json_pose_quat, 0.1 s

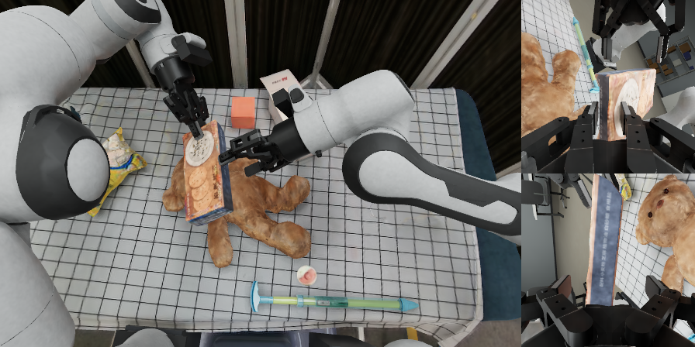R 403 68 274, -26 81 -52, 14 -51 -85, 85. L 490 158 252, -79 -49 -36, -54 30 79, 25. Camera 163 5 841, 37 2 -93, 8 -100 1
{"right": {"position": [0.403, 0.068, 0.274], "rotation": [0.481, -0.864, -0.126, 0.083], "gripper": 0.085}, "left": {"position": [0.490, 0.158, 0.252], "rotation": [0.552, 0.578, -0.588, -0.126], "gripper": 0.025}}

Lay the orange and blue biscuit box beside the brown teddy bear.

{"right": {"position": [0.405, 0.093, 0.257], "rotation": [0.494, -0.854, -0.135, 0.086]}, "left": {"position": [0.494, 0.157, 0.251], "rotation": [0.555, 0.573, -0.588, -0.131], "gripper": 0.000}}
